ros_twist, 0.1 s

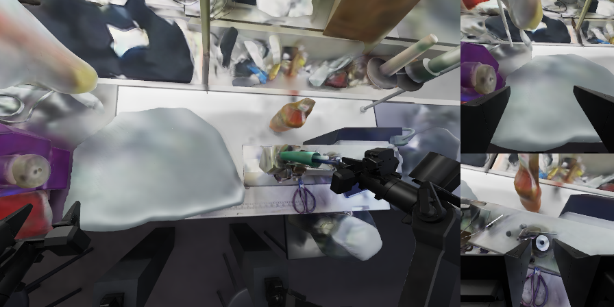R 455 -427 245, 57 17 -80, 25 -97 -3, 28. L 354 290 288, 75 2 -66, 3 -100 1, 86. Camera 401 -28 701, 17 -14 -98, -2 -99 14

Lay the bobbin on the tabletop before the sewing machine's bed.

right_twist: {linear: {x: 0.000, y: 0.000, z: 0.000}, angular: {x: 0.00, y: 0.00, z: 0.00}}
right_gripper: {position: 0.020}
left_twist: {linear: {x: 0.000, y: 0.000, z: 0.000}, angular: {x: 0.00, y: 0.00, z: 0.00}}
left_gripper: {position: 0.086}
